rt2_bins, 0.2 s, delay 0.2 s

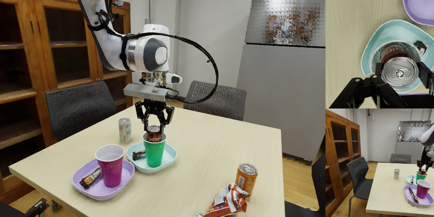R 556 -72 156, -1 1 -100, 0 100 1, 57. Camera -14 -329 481, 87 34 -36, 38 -93 2

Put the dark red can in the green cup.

0 128 128 128 128 128 128 206
